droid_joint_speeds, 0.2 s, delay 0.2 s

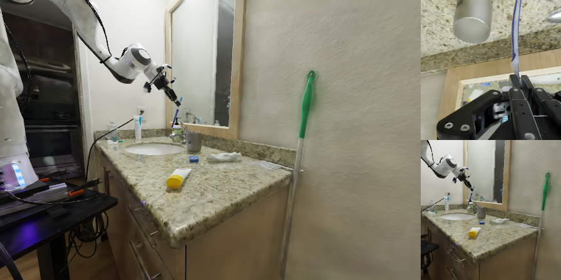R joints -27 -4 3 -131 -43 160 56, 579 -268 267, 44 -46 -77, 71 71 -1, 5. Camera -185 -800 201, 91 39 -15, 40 -92 3

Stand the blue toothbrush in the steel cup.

[-0.20, 0.32, -0.04, 0.34, 0.53, 0.08, -0.68, 1.00]
